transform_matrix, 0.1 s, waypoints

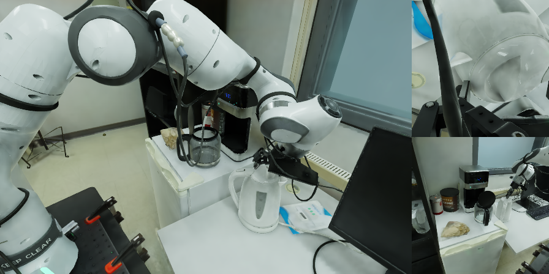R 663 -217 107, 14 44 -89, -61 74 27, 88. Camera 110 -490 576, 59 64 -50, 74 -68 0
matrix: -0.778 -0.612 0.143 0.663 -0.506 0.745 0.436 -0.217 -0.373 0.266 -0.889 0.107; gripper: 0.088

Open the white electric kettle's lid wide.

matrix: -0.780 -0.611 0.139 0.660 -0.504 0.743 0.440 -0.215 -0.372 0.273 -0.887 0.114; gripper: 0.087
